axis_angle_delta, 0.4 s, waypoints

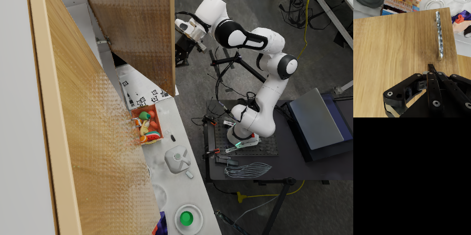R 467 -134 659, 58 56 -59, -69 72 1, 0. Camera 425 383 1474, 0 -33 -94, -100 -1 0

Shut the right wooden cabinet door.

position: 8.8 10.4 1.0; rotation: 0.21 -0.37 -0.90 3.8; gripper: 0.0
